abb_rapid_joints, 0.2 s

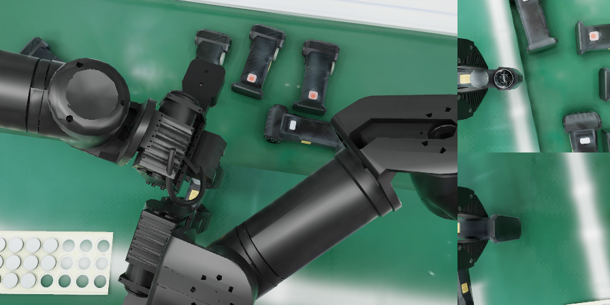R joints -82 -1 120 -124 34 56 88, 258 89 66, 34 -7 -94, 21 98 0, 28. L joints 75 137 60 -127 164 14 66, 308 78 108, 0 0 -100, -21 -98 0, 25. Camera 157 6 810, 27 4 -96, 14 -99 0
T_ROB_R: MoveAbsJ [-81.8,-1.4,119.5,-123.9,33.5,55.8,87.5], vmax, fine, tool0;
T_ROB_R: g_MoveTo 28.4;
T_ROB_L: MoveAbsJ [75.4,137.4,59.9,-127.4,163.6,14.2,66.2], vmax, fine, tool0;
T_ROB_L: g_MoveTo 25.3;

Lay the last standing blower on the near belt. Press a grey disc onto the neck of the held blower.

T_ROB_R: g_MoveTo 0.0;
T_ROB_L: MoveAbsJ [76.1,137.5,59.4,-127.1,162.5,14.1,65.7], vmax, fine, tool0;
T_ROB_L: g_MoveTo 19.2;
